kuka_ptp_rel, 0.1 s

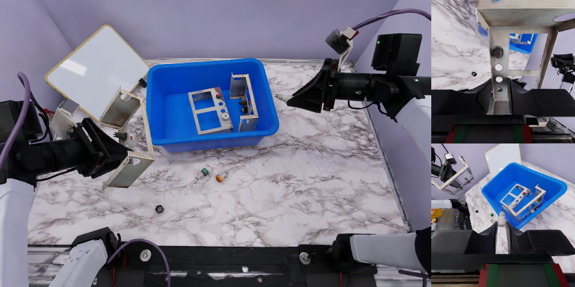R joints 0 84 76 -34 -63 -17, 341 -159 267, 33 89 -31, 83 -43 -36, 22. L joints 18 54 58 -65 41 -25, 200 244 223, 56 -50 -66, 29 -63 72, 37. Camera -24 32 715, 47 0 -89, 1 -100 1

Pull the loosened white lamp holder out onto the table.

R: PTP_REL {A1 -1.02, A2 1.54, A3 -2.39, A4 3.72, A5 0.24, A6 -2.52}
R: GRIP(0.0)
L: PTP_REL {A1 3.35, A2 -0.12, A3 -1.26, A4 0.77, A5 -2.57, A6 7.08}
L: GRIP(0.0)
